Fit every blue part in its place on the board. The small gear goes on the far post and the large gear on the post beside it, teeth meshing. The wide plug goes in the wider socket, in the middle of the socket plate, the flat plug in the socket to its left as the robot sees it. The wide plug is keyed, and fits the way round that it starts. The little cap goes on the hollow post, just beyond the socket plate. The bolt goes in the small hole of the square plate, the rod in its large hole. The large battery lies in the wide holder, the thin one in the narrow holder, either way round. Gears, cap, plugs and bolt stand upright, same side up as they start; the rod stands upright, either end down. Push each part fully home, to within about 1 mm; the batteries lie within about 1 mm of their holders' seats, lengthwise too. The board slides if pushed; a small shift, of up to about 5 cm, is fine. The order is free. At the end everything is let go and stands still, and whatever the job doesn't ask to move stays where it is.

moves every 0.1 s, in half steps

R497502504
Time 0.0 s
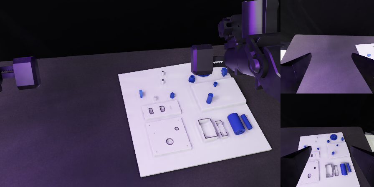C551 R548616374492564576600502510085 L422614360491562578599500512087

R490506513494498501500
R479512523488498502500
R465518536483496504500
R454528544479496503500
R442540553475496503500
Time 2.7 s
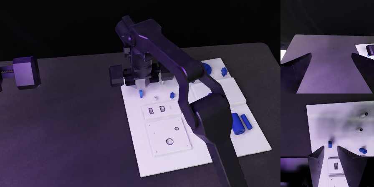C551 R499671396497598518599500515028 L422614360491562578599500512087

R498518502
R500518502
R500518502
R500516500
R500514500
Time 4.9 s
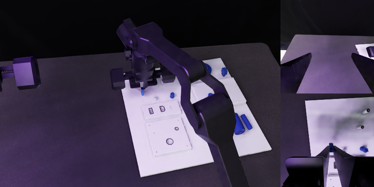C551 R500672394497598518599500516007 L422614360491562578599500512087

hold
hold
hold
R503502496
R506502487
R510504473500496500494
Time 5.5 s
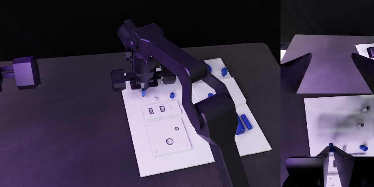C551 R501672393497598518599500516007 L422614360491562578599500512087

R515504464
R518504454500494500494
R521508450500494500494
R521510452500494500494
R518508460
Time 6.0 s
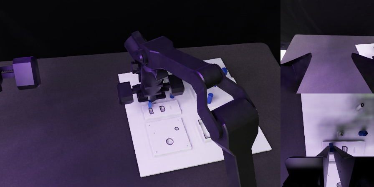C551 R506673382496598518598500520007 L422614360491562578599500512087

R512506473
R506502489
hold
hold
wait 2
R498502500500496500494
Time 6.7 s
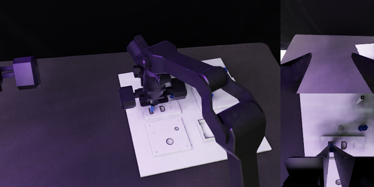C551 R507674379496598518598500521007 L422614360491562578599500512087

R498504500
R498508498
R500508500
R500506500
R500506500
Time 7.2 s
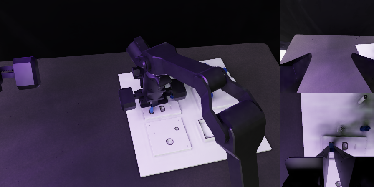C551 R506675379496598518597500523007 L422614360491562578599500512087

R500506500
R500506500
R500510500
R500512500
R500510500
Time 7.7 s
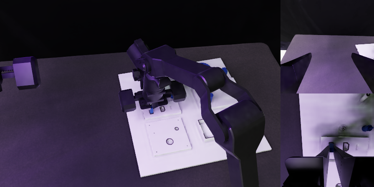C551 R507677379496598518597500523007 L422614360491562578599500512087

R500510500
R500510500
R500508500
hold
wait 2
R500502500500498500519
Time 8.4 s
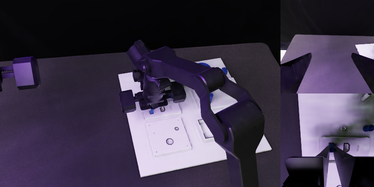C551 R507677379495598518597500523007 L422614360491562578599500512087

R500502500500498500519
R502502500500500500518
hold
hold
hold
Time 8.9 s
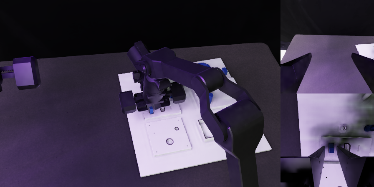C551 R507678379495598518597500523025 L422614360491562578599500512087

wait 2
R498488498
R500476498
R500472500
R504474503500500500508
R505474505500500500508
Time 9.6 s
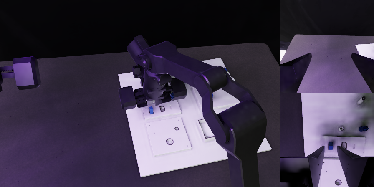C551 R507673379495598518597501523031 L422614360491562578599500512087

R507472507500500500506
R504484503
R502494502
hold
hold
R520504519498496498500
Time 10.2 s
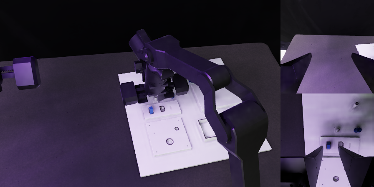C551 R508670381495598518597501523034 L422614360491562578599500512087

R564510561496492497500
R604514591494490497500
R597514576496492497500
R548506535498494498500
R507502507
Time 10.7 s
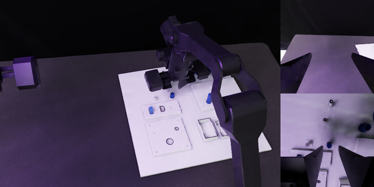C551 R525673395496599514596500529034 L422614360491562578599500512087

R496500499
hold
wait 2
R500510498
R498518498
R500522500
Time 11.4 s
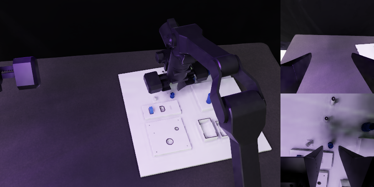C551 R525675395496599514596500529034 L422614360491562578599500512087

R498522502
R498520500
R500516500
R500510500
R500506500
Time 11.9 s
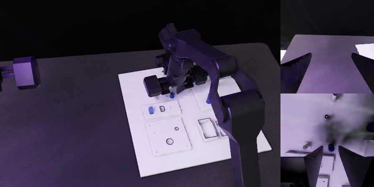C551 R524679395496599514596500529034 L422614360491562578599500512087

R500504500500500502467
R500502500500500502467
R500500500500500500482
R502500498500500500492
R500500500500500500492
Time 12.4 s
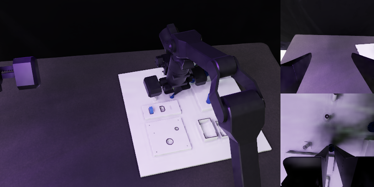C551 R524679395495599514596501529009 L422614360491562578599500512087

R500500500500500500492
R498488500
R496478497
R496474499
R492474499
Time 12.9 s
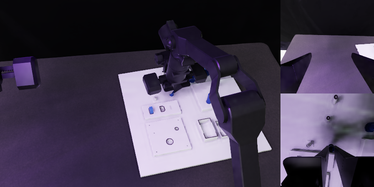C551 R524676394495599514596501530009 L422614360491562578599500512087

R488474496
R486474496
R490484499
R498494500
hold
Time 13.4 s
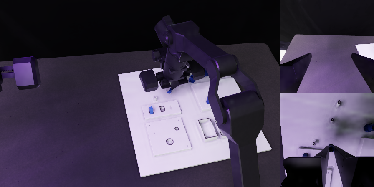C551 R521672394495599514595501530009 L422614360491562578599500512087

hold
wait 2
R476500497500492500492
R433498487500480500492
R420498481500476500492
R453500487500486500492
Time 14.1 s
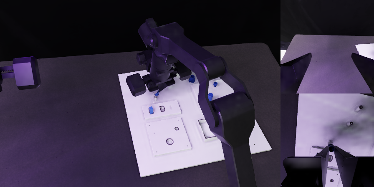C551 R511672391493599513592501540009 L422614360491562578599500512087

R490500499
R504500503
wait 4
R500504500
R500508500
R500510500
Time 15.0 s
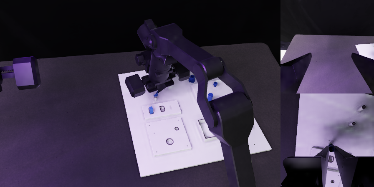C551 R510673391493599513592501540009 L422614360491562578599500512087

R500506500502500498492
R500506500
R500506500
R502506500
R502506500
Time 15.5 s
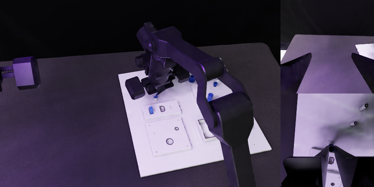C551 R510674391494599514591500540009 L422614360491562578599500512087

R500504500
R500504500
R500506502
R500506500
R500506500
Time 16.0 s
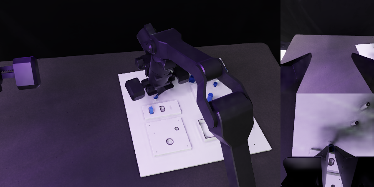C551 R511676391494599514591500540009 L422614360491562578599500512087

R500506500
R500506500
R500504500
hold
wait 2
R500502500500500500519
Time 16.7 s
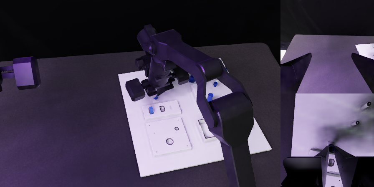C551 R511676391494599514592500540010 L422614360491562578599500512087

R500502500500500500519
R500502500500500500518
hold
hold
hold
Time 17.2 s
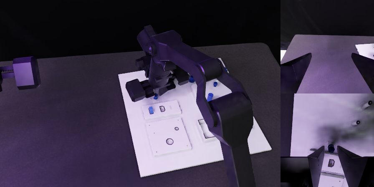C551 R511677391494599514592500540028 L422614360491562578599500512087

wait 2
R500486500
R500474500
R500470500
R502470500
R504470503
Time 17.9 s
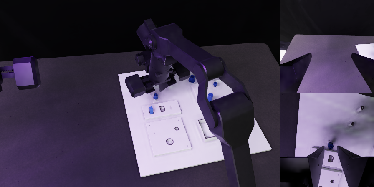C551 R511671391494599514592500540028 L422614360491562578599500512087

R502480500
R505482505500500500526
R511478508500500500526
R509482505500500500514
R504494503
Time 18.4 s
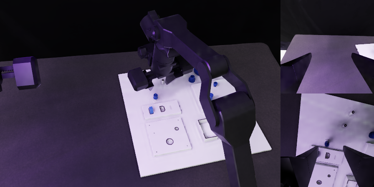C551 R513666393494599514592500540053 L422614360491562578599500512087

hold
hold
hold
R519504523504506503500
R570514578513522506500
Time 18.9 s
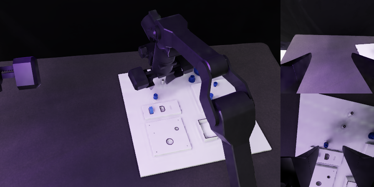C551 R515667396493598516593500537051 L422614360491562578599500512087

R639522632525540510500
R691524652531550508500
R696520630530548504500
R640514580520534503500
R558506530510514501500
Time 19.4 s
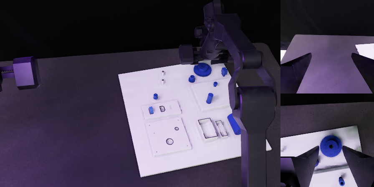C551 R554673424499593538600500503051 L422614360491562578599500512087

R509500505
R494500499
hold
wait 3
R500510502
R500518502
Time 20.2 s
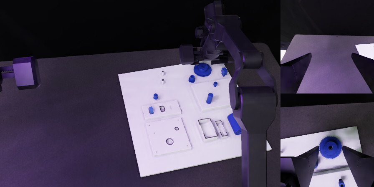C551 R554674424498592539600500504051 L422614360491562578599500512087

R498520500
R500520500
R498514500
R498510500
R498506500498500500460
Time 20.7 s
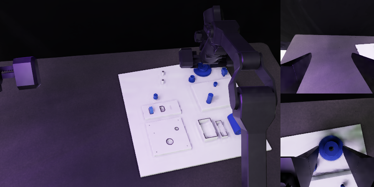C551 R554677424498592538600500504045 L422614360491562578599500512087

R500502500498500500460
R500500500500500500462
R500500500500500500472
R500502500500500500472
R500500500500500500472
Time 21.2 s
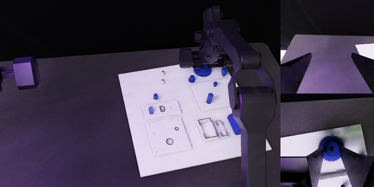C551 R554677424498592538600500504029 L422614360491562578599500512087

R500490498
R500480500
R494472497
R491472495
R489476494
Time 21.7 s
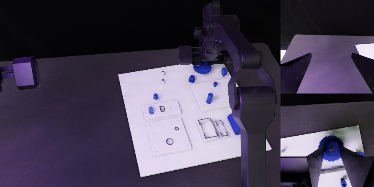C551 R552673423498593538600500504029 L422614360491562578599500512087

R490478497
R487476494
R492486497
R496494499
hold
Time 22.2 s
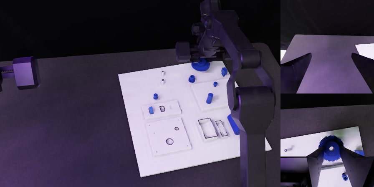C551 R550669423498593538600500504029 L422614360491562578599500512087

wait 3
R455500488500490500490
R359500456500468500490
R289502418500450498490
R319502418500454498490
R417502456500478500490
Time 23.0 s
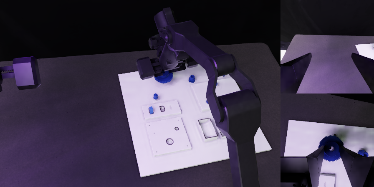C551 R517669409488593536595500532029 L422614360491562578599500512087

R489500490
R508498501
hold
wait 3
R500504500
R498508500
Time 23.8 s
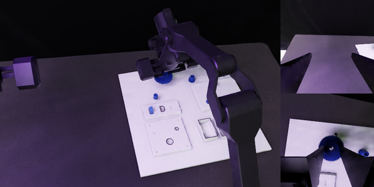C551 R517669409488592536595500531029 L422614360491562578599500512087

R500510502
R500512500
R502510500
R502510500
R500508500
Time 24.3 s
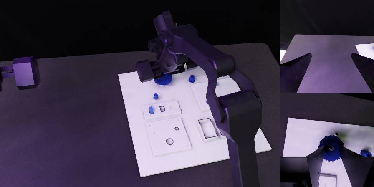C551 R517671409488592536595500532029 L422614360491562578599500512087

R500508500
R500510500
R500508502
R500510500
R500510500
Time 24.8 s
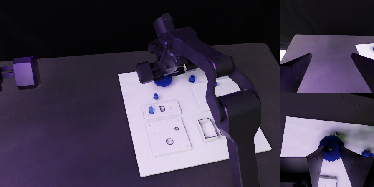C551 R517673409488592536595500532029 L422614360491562578599500512087

R500506500
R500506500
R500510500
R502508500
R502506500
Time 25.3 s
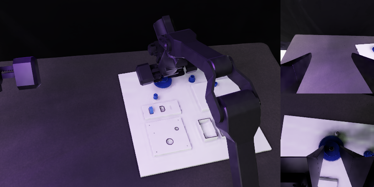C551 R517675409488592536595500532029 L422614360491562578599500512087

R500508500
R500506500
R500508500
R502510500
R500506500
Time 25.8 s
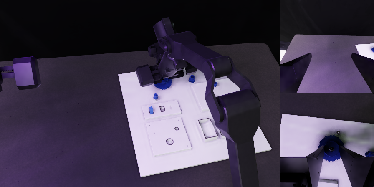C551 R517677409488592536595500532029 L422614360491562578599500512087

R500508500
R500508502
R500506500
hold
hold
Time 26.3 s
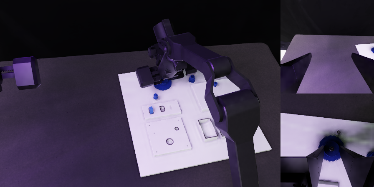C551 R517678409488592536595500532029 L422614360491562578599500512087

hold
hold
R500502500498500500520
R500500500498500500520
R500500502500500500519
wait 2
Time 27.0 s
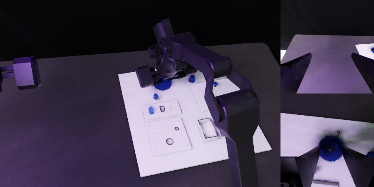C551 R517678409488593536595500531047 L422614360491562578599500512087

hold
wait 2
R502488500
R502476498
R504470499500500500489
R508470501500500500489
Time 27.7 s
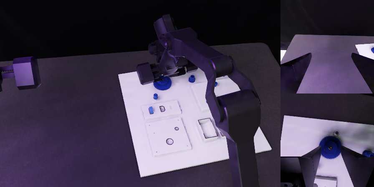C551 R517674409488593536595500531041 L422614360491562578599500512087

R508482501500500500495
R504492501500500500508
hold
hold
hold
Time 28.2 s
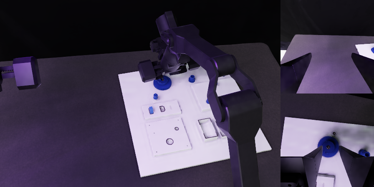C551 R519672409489593536595500531036 L422614360491562578599500512087

hold
R549500511502512500500
R645502520502532500500
R673502518500540500500
R602500508500524500500
R518500500
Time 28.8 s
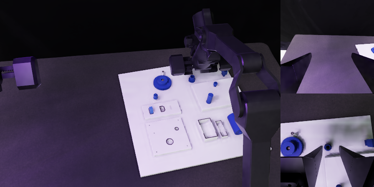C551 R543672412496592538599499512036 L422614360491562578599500512087

R492500497
hold
hold
hold
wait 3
R500508502
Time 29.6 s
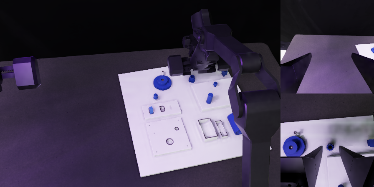C551 R543672412495592538599500512036 L422614360491562578599500512087

R500514502
R498518502
R498518500
R500516500
R502512500
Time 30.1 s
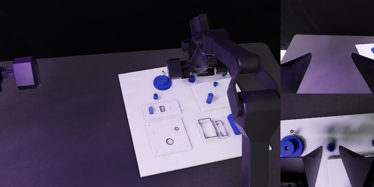C551 R542676412495592538599500513036 L422614360491562578599500512087

R500508502
R500508500
R500504500500500502464
R500502500500500502464
R500500500500500500479
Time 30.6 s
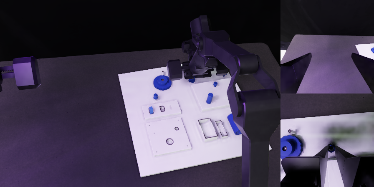C551 R543677412495592538599500513012 L422614360491562578599500512087

R500500500500500500489
R500500500500500500489
R500500500500500500489
R498488500
R496476499
R494472501
R492472503
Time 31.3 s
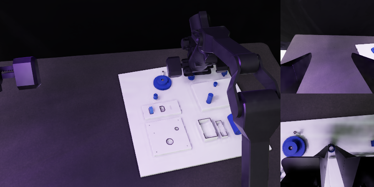C551 R542673412495592538599500513012 L422614360491562578599500512087

R488474502
R486472502
R490484501
R498494500
hold
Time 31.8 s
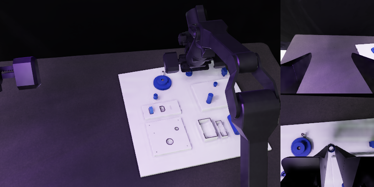C551 R539669412495593538599500513012 L422614360491562578599500512087

hold
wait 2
R473498506500488500490
R419496519500466500490
R374496521502448498490
R387496513502452498490
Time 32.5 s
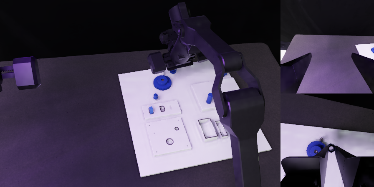C551 R523669416486592536593500536012 L422614360491562578599500512087

R447500505500478500490
R494500503
R504502503
hold
hold
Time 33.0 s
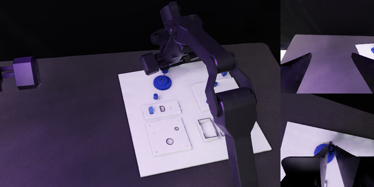C551 R519669416484592535591500541012 L422614360491562578599500512087

hold
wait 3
R499500504
R497502508
R496500512
R496502512
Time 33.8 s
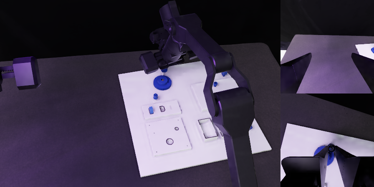C551 R519669418484592535591500541012 L422614360491562578599500512087

R495502509
R495502507
R497504504
R500504502
R502508500
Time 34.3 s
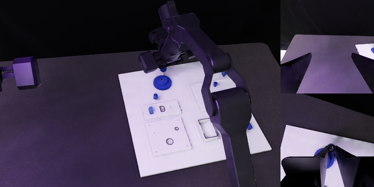C551 R518670419484592535591500541012 L422614360491562578599500512087

R502506500
R500506500
R500506500
R500506500
R500506500
